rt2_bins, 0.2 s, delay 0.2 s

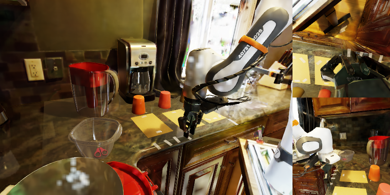R 353 -37 18, -2 1 -100, 52 85 0, 32. Camera 326 593 416, 31 -87 -37, -94 -35 4

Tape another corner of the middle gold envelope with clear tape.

0 128 128 128 128 128 128 161
